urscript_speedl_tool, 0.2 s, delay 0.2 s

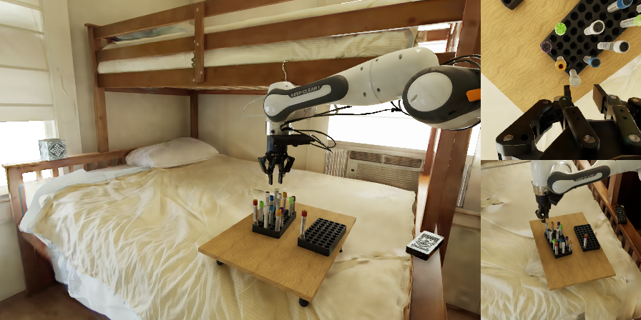R 137 279 912, 1 100 -3, -96 0 -28, 34. Camera 617, 1 22 98, 100 -3 0

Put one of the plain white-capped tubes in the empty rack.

speedl(in_tool([-0.006, -0.003, 0.079, 0.02, 0.01, 0.00]), a=5)
rq_move(155)
